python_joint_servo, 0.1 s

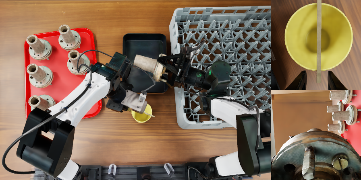R joints 6 95 33 61 -62 89, 341 -61 213, 35 94 -2, -3 -1 -100, 93. L joints -26 101 66 -55 25 86, 239 45 90, -19 -37 -91, -91 41 2, 28. Camera 42 30 909, 30 -1 -95, -3 -100 0
right.servo_j([0.096, 1.664, 0.571, 1.061, -1.090, 1.549])
right.gripper.move(0.093)
left.servo_j([-0.452, 1.760, 1.159, -0.965, 0.432, 1.507])
left.gripper.move(0.028)

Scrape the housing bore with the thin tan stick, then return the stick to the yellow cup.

right.gripper.move(0.052)
left.servo_j([-0.450, 1.755, 1.154, -0.959, 0.428, 1.509])
left.gripper.move(0.000)
